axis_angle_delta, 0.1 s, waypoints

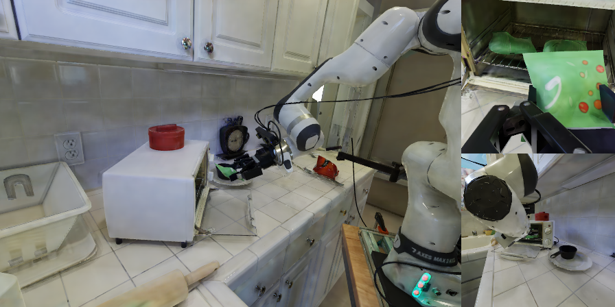R 567 -18 130, 78 51 -37, 54 -84 0, 66. Camera 348 647 435, 29 -90 -31, -94 -33 6

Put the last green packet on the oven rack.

position: 1.1 5.4 -0.2; rotation: 0.06 -0.24 -0.97 5.5; gripper: 2.6
